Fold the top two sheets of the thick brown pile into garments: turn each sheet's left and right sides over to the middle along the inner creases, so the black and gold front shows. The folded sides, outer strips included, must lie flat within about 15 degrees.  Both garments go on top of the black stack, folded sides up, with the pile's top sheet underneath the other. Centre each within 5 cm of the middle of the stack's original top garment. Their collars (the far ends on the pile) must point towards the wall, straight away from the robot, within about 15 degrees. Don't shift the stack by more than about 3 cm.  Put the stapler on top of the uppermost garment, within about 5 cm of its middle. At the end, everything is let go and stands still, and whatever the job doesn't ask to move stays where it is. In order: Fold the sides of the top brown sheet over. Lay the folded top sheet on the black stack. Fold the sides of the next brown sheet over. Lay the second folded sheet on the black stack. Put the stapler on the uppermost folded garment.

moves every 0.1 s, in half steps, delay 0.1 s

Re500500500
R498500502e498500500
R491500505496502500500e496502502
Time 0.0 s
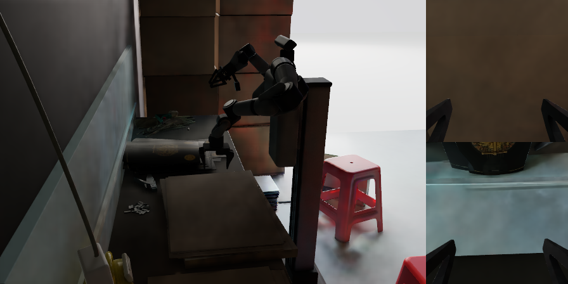C520 R498618766422562493506497400089e591631807 L504680654498600499599502510089e563593606

R485502511492504499500e494504501
R483500512492506499500e492506501
R479500514490506499500e488506503
R474500518490506499500e486506503
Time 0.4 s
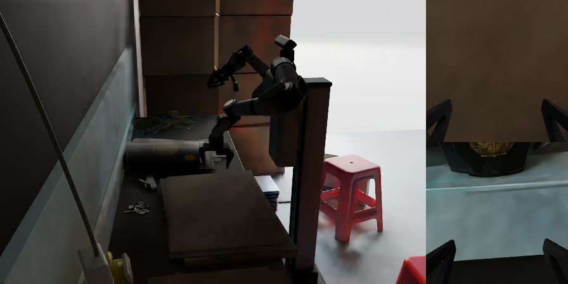C520 R496619767423563492504492400089e590632808 L504680654498600499599502510089e563593606

R470504521488508499500e486508503
R468502523486510499500e484508502
R466506523486510499500e480510502
R462506524484510498500e478510502
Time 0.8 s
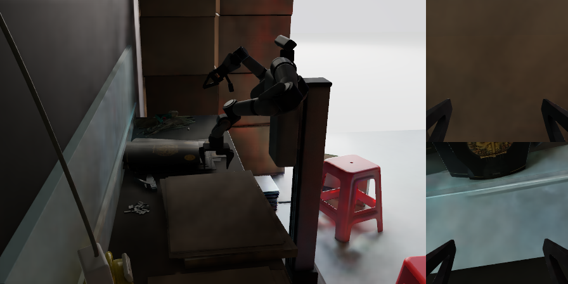C520 R490621770424564490499484401089e586633808 L504680654498600499599502510089e563593606

R458510524484510497500e476510504
R456512520484510497500e472510503
R456516518484510495500e472510503
R454518518482510494500e470510501
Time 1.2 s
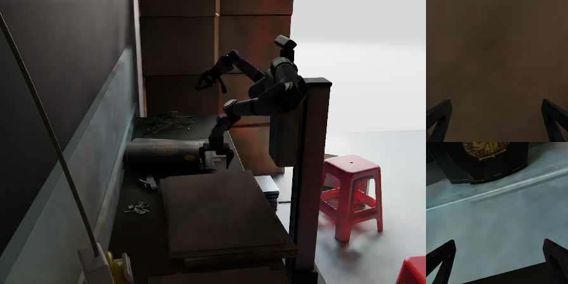C520 R481625773426566487493473404089e581635809 L504680654498600499599502510089e563593606

R453520514482510494500e468510501
R451524507483508492500e466510501
R452526501485508493500e464508501
R450528499487508493500e462508498
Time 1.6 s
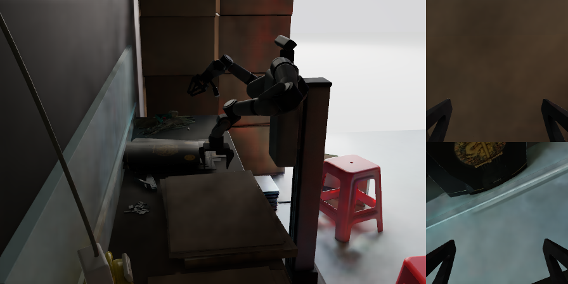C520 R472632774430569482485462409089e575638809 L504680654498600499599502510089e563593606

R453534490487506491500e460508498
R453536484487506489500e460506496
R454536478487504489500e458504496
R457536470489502489500e456504494
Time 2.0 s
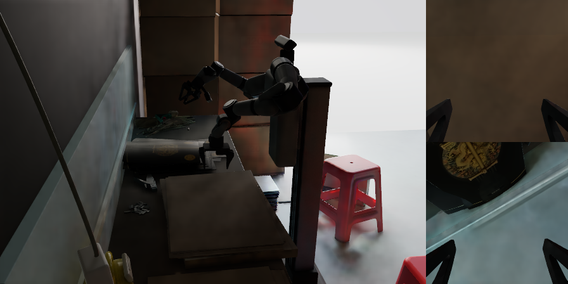C520 R463641770436573477479455413089e567639808 L504680654498600499599502510089e563593606

R460536460491502489500e457502492
R464538452493500487500e457500492
R469538447495498487500e457498490
R473538443495498487500e459496490
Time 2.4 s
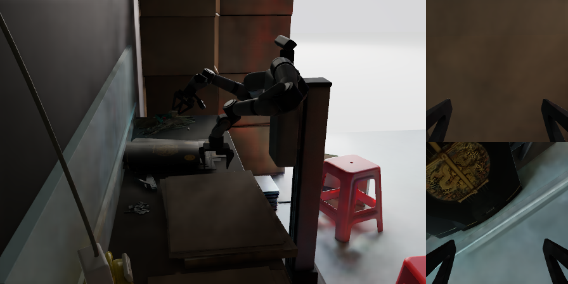C520 R456651760444578472475452416089e559640807 L504680654498600499599502510089e563593606

R480538436497496488500e459494488
R486538432501494488500e459494488
R493536429503494490500e459492486
R497536429505492490500e461488486
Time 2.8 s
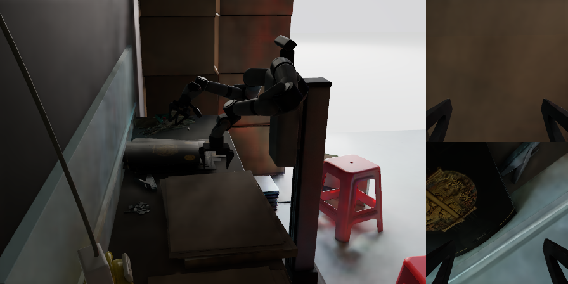C520 R454660747452582468474453416089e551639805 L504680654498600499599502510089e563593606

R505538428505490490500e461486486
R511534429507490493500e463486484
R519532429509490493500e465484485
R524534432511488493500e467482485
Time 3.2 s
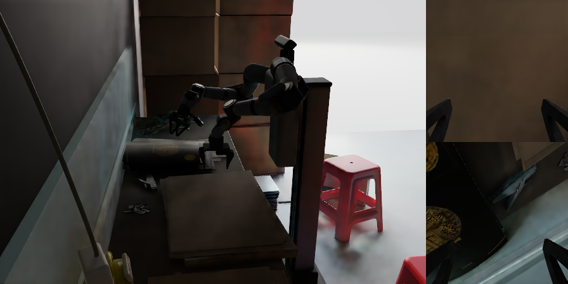C520 R457670729463587468478458412089e543636801 L504680654498600499599502510089e563593606

R528534440513488495500e467480485
R531534447515488495500e471480485
R537532449514488497500e473480483
R538532455514488497500e475480486
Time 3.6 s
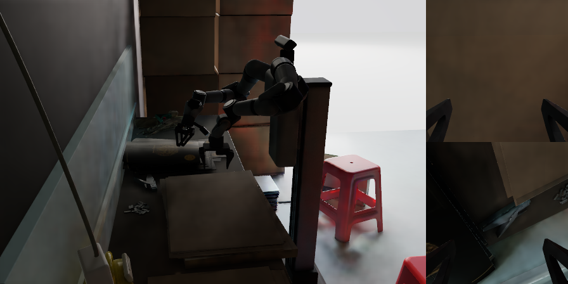C520 R465679716470591473485467407089e537633798 L504680654498600499599502510089e563593606

R540532462516488500500e477478486
R539532470516488500500e479478486
R542530476516488500500e481478488
R540528484516488502500e483478488
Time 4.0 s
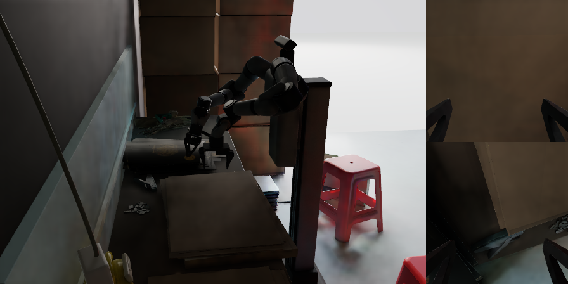C520 R476687707475594479494477403089e533629795 L504680654498600499599502510089e563593606

R539526488516488502500e485478491
R535526493514490503500e487480491
R532524499514490503500e489480491
R530522501514490503500e491482491
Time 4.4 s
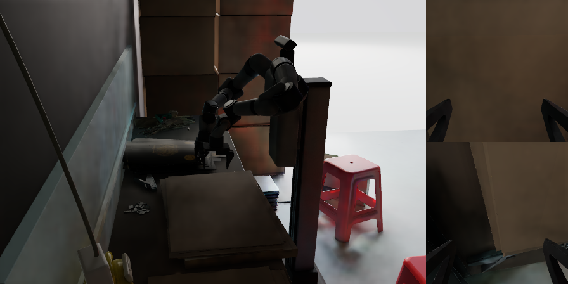C520 R486693704476596487503487401089e530625793 L504680654498600499599502510089e563593606

R526520502512492503500e491484491
R524518504510492503500e493486493
R519516508510494503500e494486495
R515512507508494503500e494488495
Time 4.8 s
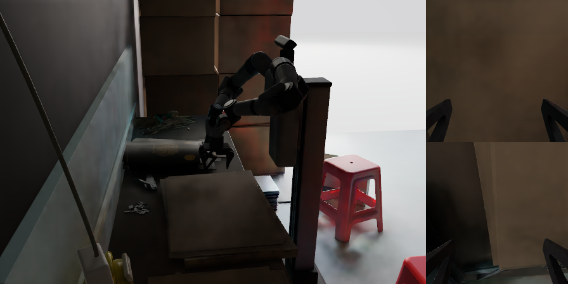C520 R492697704476597491510494401089e529623792 L504680654498600499599502510089e563593606

R509510507506496503500e494492495
R505508507506498503500e496494498
R502504504e496496498
Re498498498
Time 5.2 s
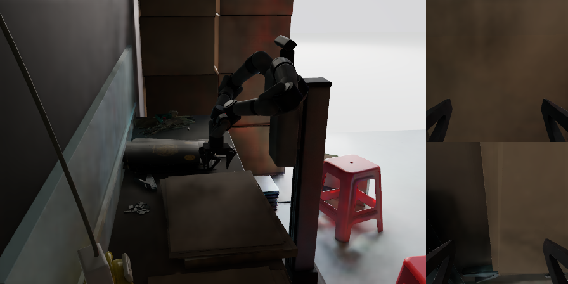C520 R496699705475597495514498401089e528621791 L504680654498600499599502510089e563593606

R494500503
R496502504
R496502504
R495502506
R498502504
hold
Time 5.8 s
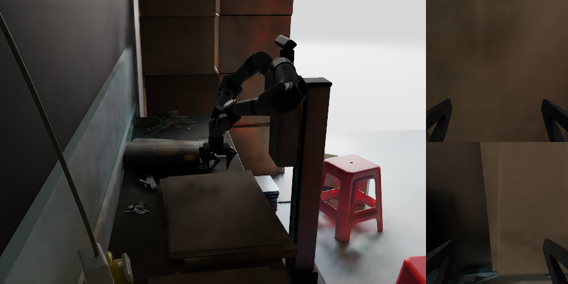C520 R496699705474597495513499401089e528621791 L504680654498600499599502510089e563593606

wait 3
R504506500500500500460
R506510499500500500460
R508508497500500498460
R509508495498500498481
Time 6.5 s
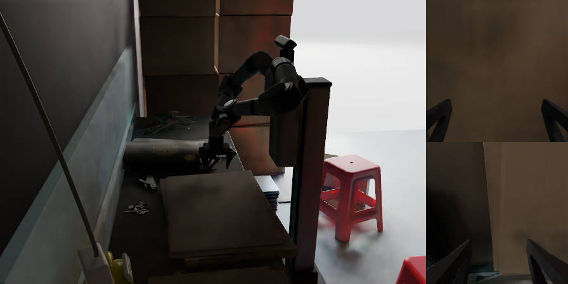C520 R495700705473596496513500401048e528621791 L504680654498600499599502510089e563593606

R513512495
R513512495
R513512495
R513512493
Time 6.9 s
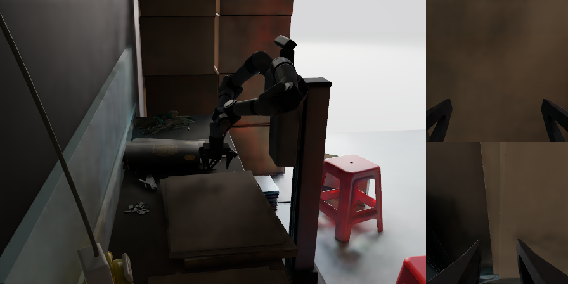C520 R496701705474596496513500401035e528622791 L504680654498600499599502510089e563593606

R513512495
R513512493
R511512493
R513510493
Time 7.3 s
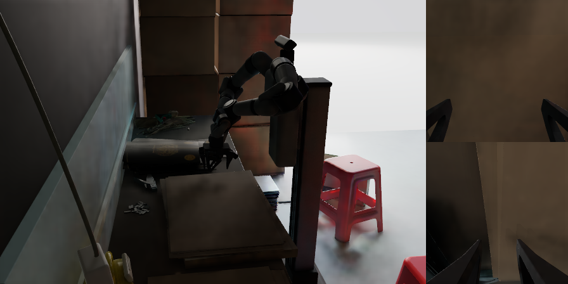C520 R497703705473596496513500401035e528623791 L504680654498600499599502510089e563593606

R515512495
R511512493
R513512493
R509512495
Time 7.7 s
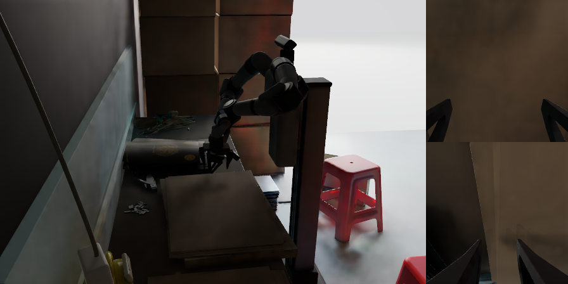C520 R499705704474596496513500401035e529624790 L504680654498600499599502510089e563593606

R504514496
R504514496
R509514493
R509514493
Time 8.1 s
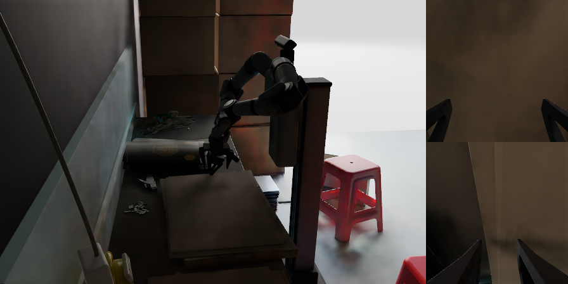C520 R499707705473596497513501401035e529625790 L504680654498600499599502510089e563593606

R507514495
R507514495
R500500500500500500500
R500500500
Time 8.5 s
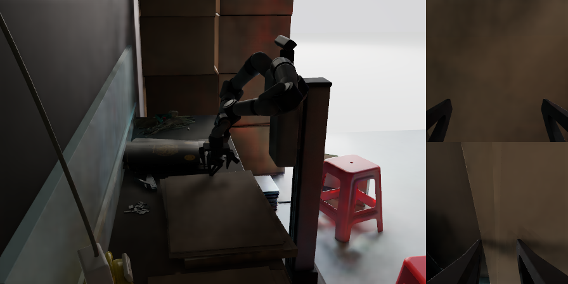C520 R499708704473596496513500401035e529626789 L504680654498600499599502510089e563593606

R502500500
R504498500
R504496500
R504498500
R502500500500500500464 L501502490500506500460
R502500500500500500464 L502506480498512502460
R504500500498500498479 L508512453494522501461
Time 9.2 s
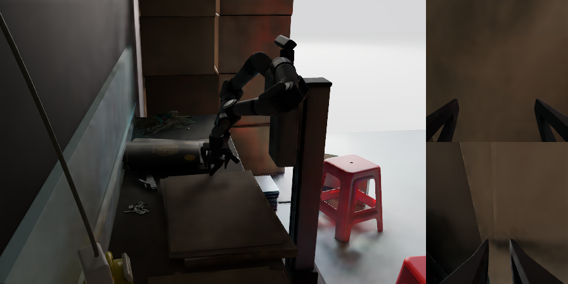C520 R499708704473596496513500401014e529626789 L504680654497600499600503506065e565592606

R504500500500500498494 L514516435494528501481
R502500502500500500494 L511512423492530503500e548452505
R502498502500500500494 L507512422491532505500e541456508
R502482500506500501494 L497506425491534507500
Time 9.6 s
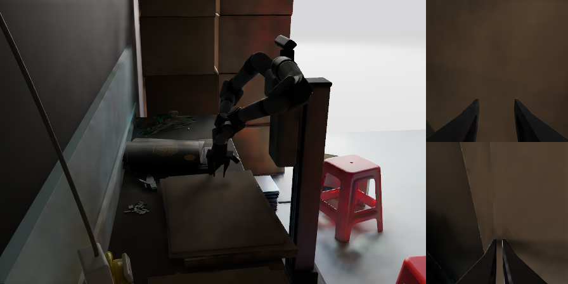C520 R499708704473596496513500401006e529626789 L508685643497600498599502484035e572586605

R502468496512500499494 L495504427491534509500
R498444496518498500494 L505508428493534507500
R496426498522498502494 L511514429493534505500
R492446495512498505494 L508510453496518502500
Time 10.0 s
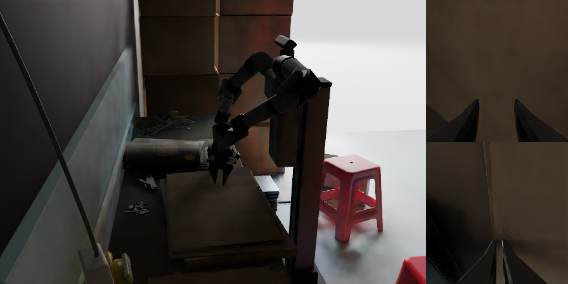C520 R500701706474596508512512401006e527623788 L507686630490599495591507458035e578582606

R491462513508498505494e488452499 L508510457496518502500
R494464538512498501494e495436510 L511514451496530502500
R484470559508500503494 L515520427492534501500
R480484564 L515520425494534503500
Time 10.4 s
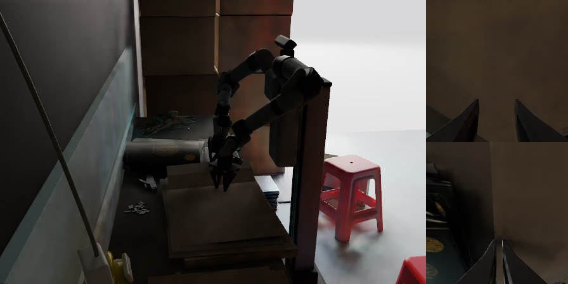C520 R499693710472595515513519403006e525615788 L509689620487599493581506441035e580581606

R489498555 L512520435496534504500
R492500539e515462515 L514520433494534501500
R495496516e504470502 L514520433494534503500
R494496503 L514520437496534504500
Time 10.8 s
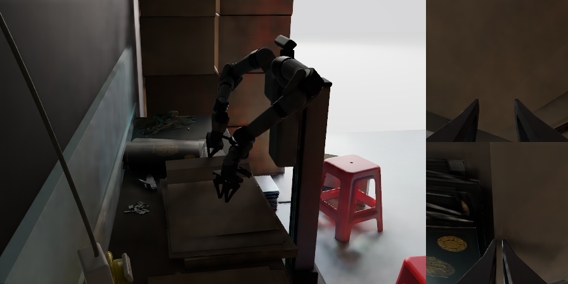C520 R498692720473595516514520403006e529607794 L510692606482598493562506422035e580581606

R492498499 L516522437496534502500
R496498500 L514522437494534501500
R496498498 L511522443496534502500
R496498498 L510522455498532502500
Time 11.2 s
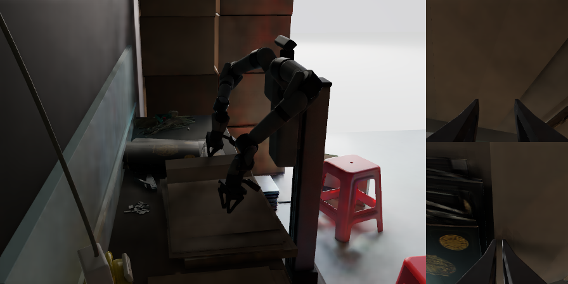C520 R498692720472595516514520403006e529606794 L513695592477597493541503409035e579583605

L509518467498522500500
Re495486493 L506520478498516500500
Re495486493 L502522482498516502500
L504522482500514500500
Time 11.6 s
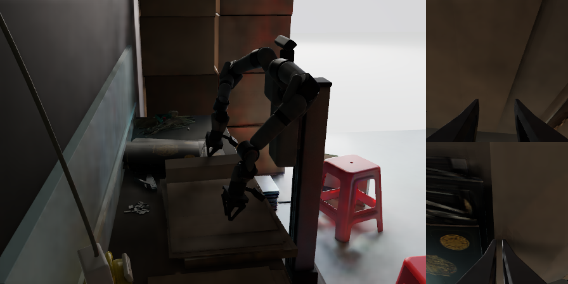C520 R497692721472595516513520403006e529605794 L514698585476597494526501403035e577585605

R501500494 L505518484500512500500
R502500496 L501514490500510500500
L500512496
L500512496500504500500
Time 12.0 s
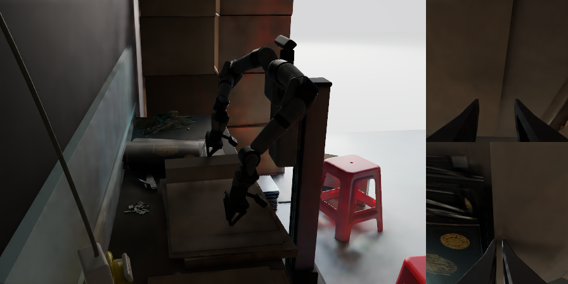C520 R497692721471595516513520403006e528604793 L515700582475597495519500402035e575587604

L500512496500506502500
L503514494500506500500
L503514494500506500500
L500512496
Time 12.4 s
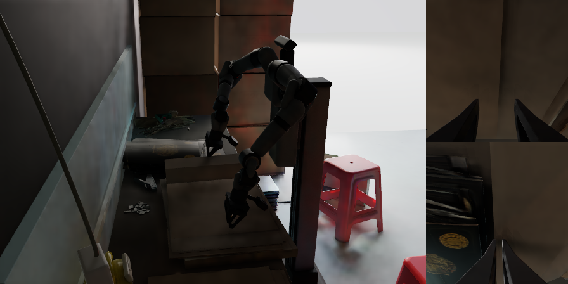C520 R497692720472595515513520403006e528604793 L515701580475597496516500401035e575589604

Re496490496 L500510500
Re496490496 L500506502
L498504502
L498504502
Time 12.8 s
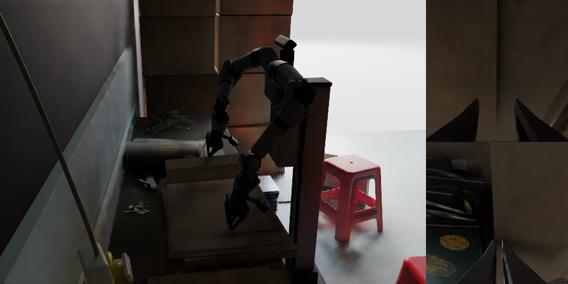C520 R497692721472595516513520403006e528603793 L515703580474597496514499401035e574590604

L500504502
L502504502
hold
hold
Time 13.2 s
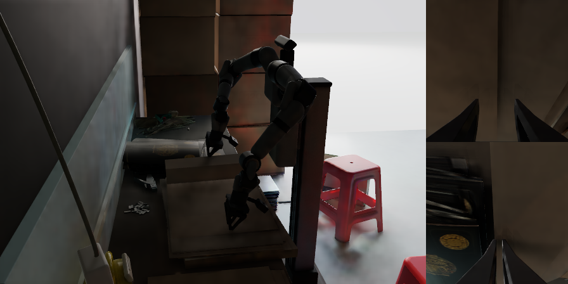C520 R497692720472595515513520403006e528603793 L515703580474597496514500401035e574590604

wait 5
L498504502500502500491
L500508504500502500491
L500512504500500500495
L500508502
L500508500
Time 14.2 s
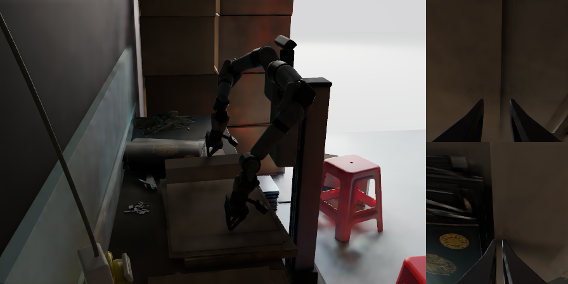C520 R497692720472595515513520403006e528603793 L515704581474597497513500401025e573591604

L500510498
L502512496
L502512498
L500512496
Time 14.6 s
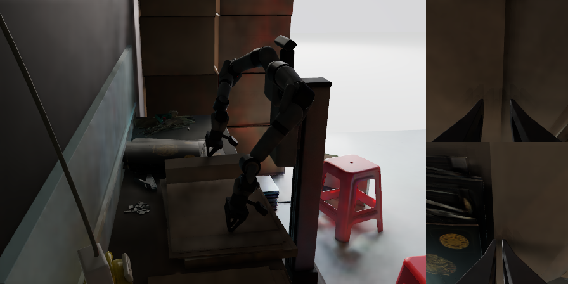C520 R497692720472595515513520403006e528603793 L515706581474597497513500401025e573592604

L498512496
L500512496
L500512498
L500500500
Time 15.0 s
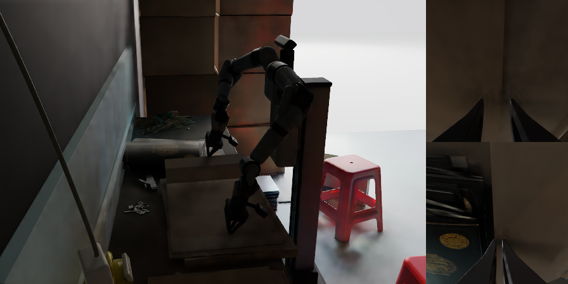C520 R497692720471595515513520403006e528603793 L515708581474596497513500401025e572593603

L500500500
L500498498
L500496498
L500494498
L500492498
L500494500
L500494502500500500474
L500494500500500500474
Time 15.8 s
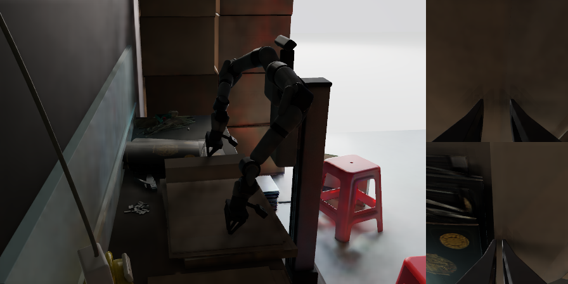C520 R497692720471595515513520403006e528603793 L514708581474596497513501401019e572593603

L500494496500500500487
L500494496500500500495
L502484498494500499495
L500474500490500499495
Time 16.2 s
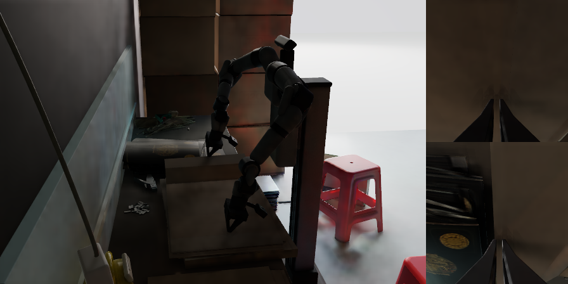C520 R497692720472595515513520403006e528603793 L514708581474596497513500401006e572593604

R499496494 L497450508482500498495
R499492490502500500494 L495434516476498498495
R502480482504500500494 L492428525476500498495
R503472472504500502494 L491438531480500500495
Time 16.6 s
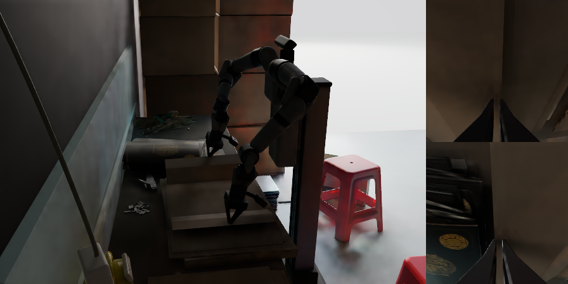C520 R497691720472595516513521403006e527603792 L515699583476596483513485402006e577586605

R500478476 L494458526488500501495
R500478474502498502494e482484476 L496470526494500499495
R501480472504498500494e479480472 L495476528496500500495
R501478472 L495478530496500500495
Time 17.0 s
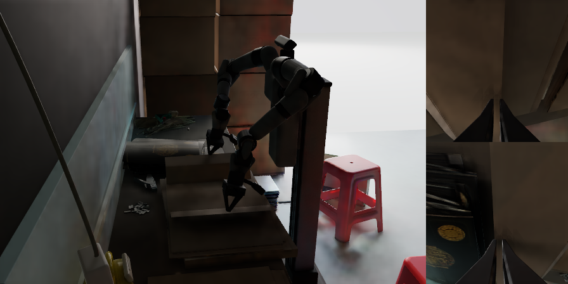C520 R498687715472594518513522403006e525601789 L513691588477594474513477404006e581581606

R500484480504498502494 L498484524
R502488484 L498486520
R501494488e490482481 L499492512498500500495
R501494490504500500494e490476479 L499492512
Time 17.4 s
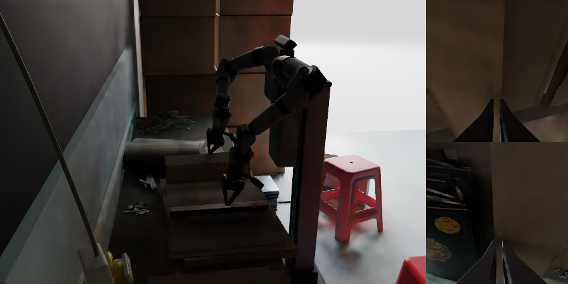C520 R498685712471594520513524404006e522600785 L513688592477593472513474404006e582579607

R499492490 L499492514
R501492486 L497492516
R501494492 L499492512498500500495
R501494490504500500494e490478479 L499492512
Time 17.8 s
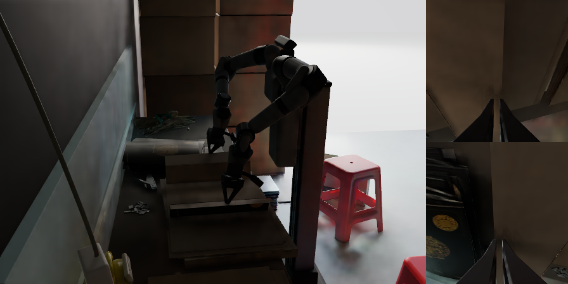C520 R498684709471594520513525404006e521597782 L513687594477593471513473404006e583579607

R503494492e492474477 L499494512
R501494494 L499496506
R496498498 L500496502
R498500498 L498496502
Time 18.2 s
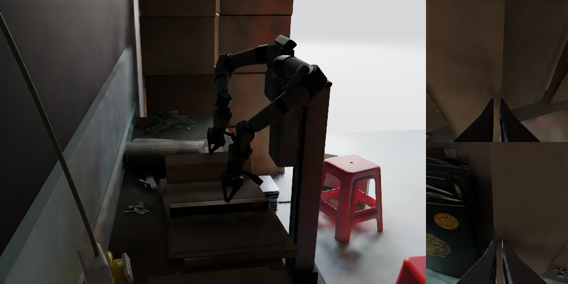C520 R499683709471593522513527404006e520595780 L513686595478593471513473405006e583578607

L498496502
hold
hold
R501494486496498500540 L499492514504500500540
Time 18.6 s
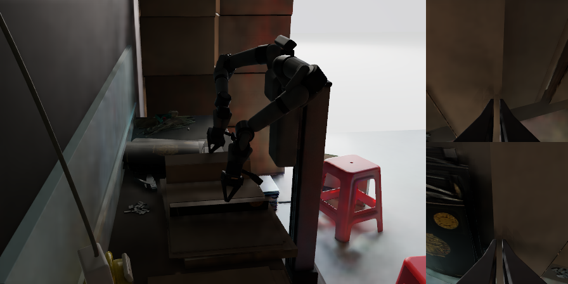C520 R499683708471593522513527404006e519594779 L513686595477593471513473405006e583578607

R505488472492500499540 L495488528508500501540
R507476452482500498540 L494476546516500503540
R506466436474500498537 L493468556524500504538
R508476457482500496524e499488494 L492476537518500504524
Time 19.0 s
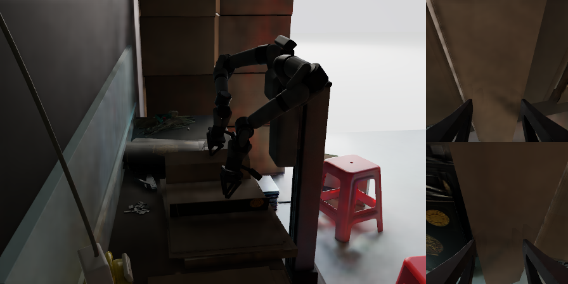C520 R499680702471595515513519403054e519594779 L512683602477595478513481403054e584577608

R508472455480502496511e499488494 L492470539518500504511
R510456435472500495500 L490456559528500505500
R507446428478500498500 L484448567524500504500
R510456439490500499500 L485452553510500503500
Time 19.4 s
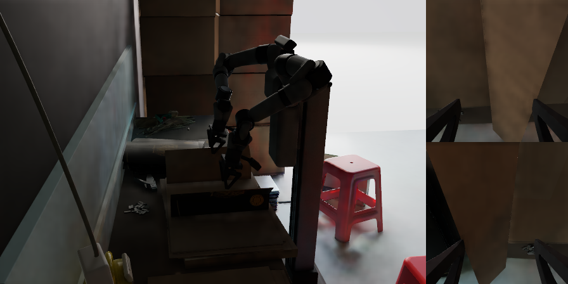C520 R500674692474596501514504401071e519593778 L512678612476597492513496401071e587575608

R513464473 L499466528
R508466503 L510474505
R506494519 L515502487
R504516518 L511522493
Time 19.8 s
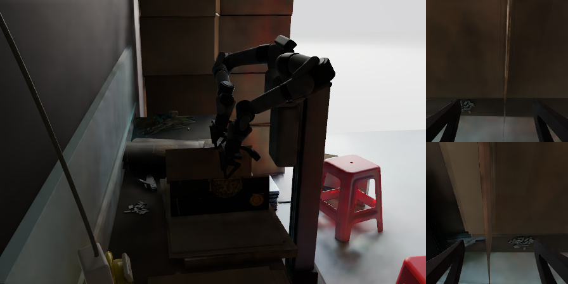C520 R503666684475597494515498401071e517592775 L512671619474597497513500401071e590573610

R509524515 L510532501
R507520511 L508530501
R503514508 L510526501
R503512506e502494500 L506520501
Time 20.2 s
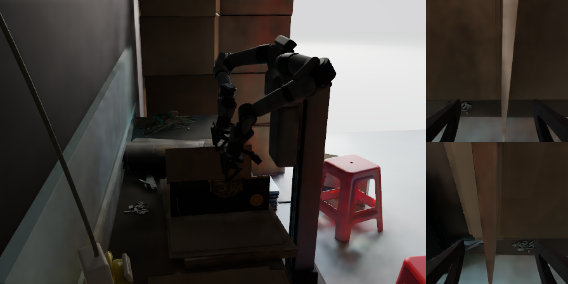C520 R505669686474597496515500401071e518592776 L513674618473596496513499401071e591573610

R500512504e502494498 L504516502
R498512504 L504518500
R494510499 L504518500
R498512502 L504516500
